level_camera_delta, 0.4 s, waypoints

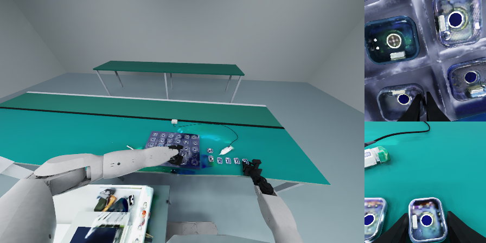R 487 763 334, 10 40 91, 99 -1 -10, 42. L -43 749 335, 7 98 17, 92 0 -38, 7. Base. Camera 777, 0 70 72, 100 0 0

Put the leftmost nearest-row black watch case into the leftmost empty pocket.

R496474494499500500509 L502500501499500500493 B500500500
